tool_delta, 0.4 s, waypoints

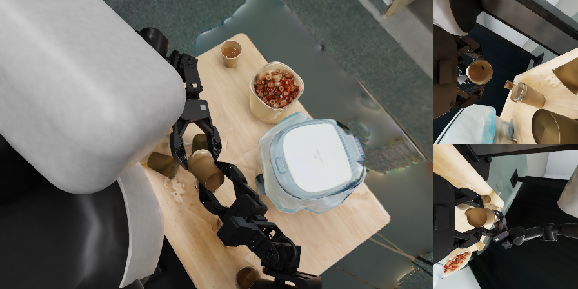R -18 782 172, -56 40 72, 58 -43 69, 56. L -41 813 197, 19 22 -96, 86 43 27, 70. Camera 1041, 0 95 30, 100 0 0

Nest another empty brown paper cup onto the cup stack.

R504501491500501500526 L498501501500500500488
